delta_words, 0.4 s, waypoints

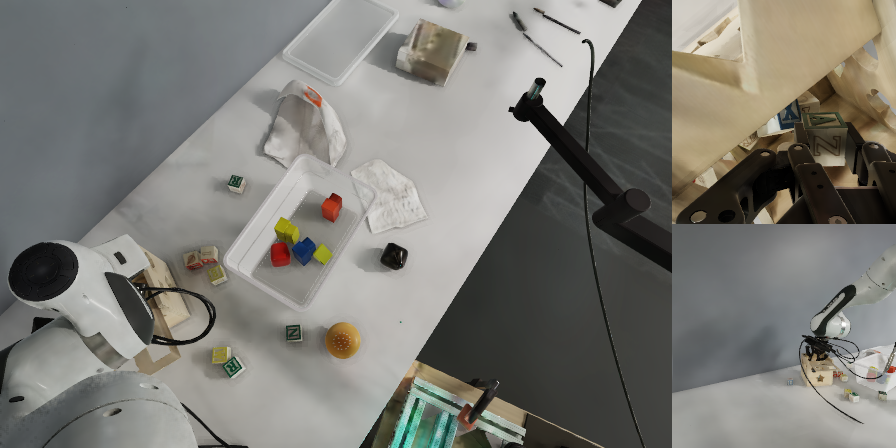R -432 745 165, -30 94 15, -95 -31 5, 30. Camera 845, 0 93 38, 100 0 0

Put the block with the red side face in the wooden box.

R left 5 down 1 away 3 tipaway 0 close 30
